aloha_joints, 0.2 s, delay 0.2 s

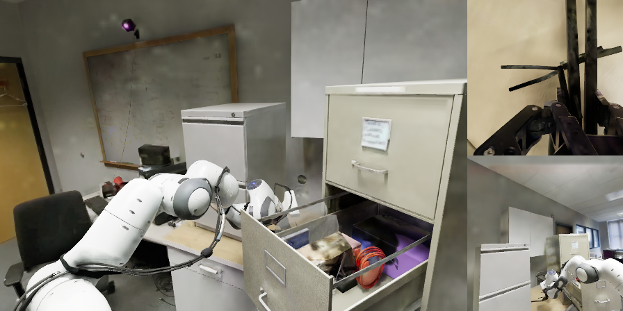R joints -7 49 -5 -83 -20 164 -107, 831 -166 129, 50 -25 -83, -81 -49 -34, 33. Camera -168 -547 789, 80 54 -26, 54 -84 -5
[-0.121, 0.860, -0.093, -1.447, -0.356, 2.864, -1.869, 0.38]

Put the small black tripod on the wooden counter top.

[-0.033, 1.062, -0.187, -1.247, -0.355, 2.819, -1.703, 0.00]
